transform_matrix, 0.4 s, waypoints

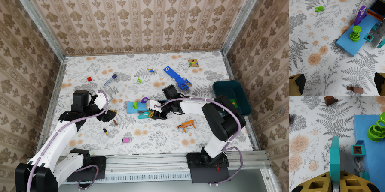R 243 -28 59, -3 78 -63, 100 4 0, 8. L 261 182 146, 52 -54 -66, -74 -68 -3, 84. Camera -138 -9 939, 49 1 -87, -3 -100 -2
right matrix: -0.027 0.999 -0.033 0.243 0.627 0.042 0.778 -0.028 0.778 0.001 -0.628 0.059; gripper: 0.008
left matrix: 0.431 -0.737 0.521 0.261 -0.506 -0.675 -0.536 0.182 0.747 -0.033 -0.664 0.146; gripper: 0.084

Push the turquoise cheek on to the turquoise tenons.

right matrix: -0.015 1.000 -0.009 0.254 0.639 0.016 0.769 -0.028 0.769 0.006 -0.639 0.046; gripper: 0.000
left matrix: 0.444 -0.747 0.496 0.263 -0.499 -0.665 -0.555 0.179 0.744 -0.001 -0.668 0.150; gripper: 0.083
